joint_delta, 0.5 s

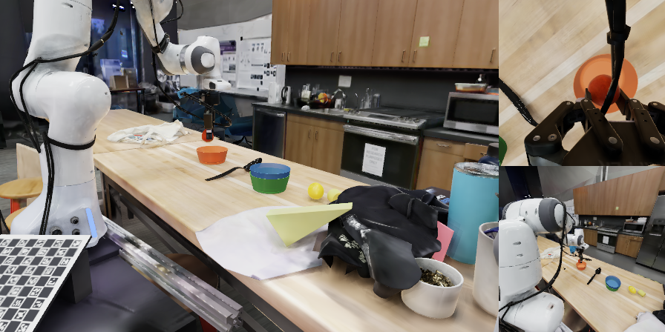R joints 15 9 -2 -123 0 134 61, 547 121 104, 0 -1 -100, 74 67 -1, 40. Camera -303 -841 344, 72 64 -27, 67 -74 1

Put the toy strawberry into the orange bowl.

R510511509507501508546460
